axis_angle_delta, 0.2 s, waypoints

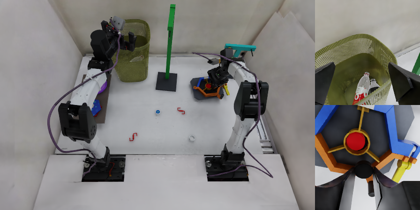R 436 -305 79, 32 12 -94, 38 -93 1, 30. L 521 185 384, 91 -42 7, -41 -90 -13, 90. Camera -190 44 943, 50 -1 -87, -1 -100 0

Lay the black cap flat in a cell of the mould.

right position: 0.1 0.0 -1.2; rotation: 0.91 -0.09 0.40 0.3; gripper: 1.8
left position: 0.0 0.0 0.0; gripper: 9.0
